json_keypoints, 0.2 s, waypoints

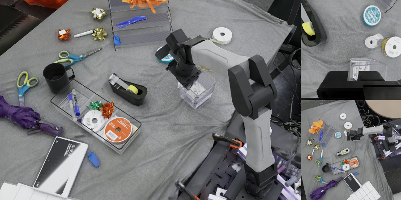R 366 -169 112, 21 -15 -97, -22 -97 10, 1. Camera 55 479 1151, 32 -43 -85, -80 -59 0
{"arm": {"points": [340.4, -150.2, 227.7, 368.0, -158.5, 110.7, 363.3, -178.5, 112.9]}}

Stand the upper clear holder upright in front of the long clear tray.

{"arm": {"points": [337.0, -148.7, 273.4, 365.4, -157.2, 156.7, 360.9, -176.6, 158.8]}}
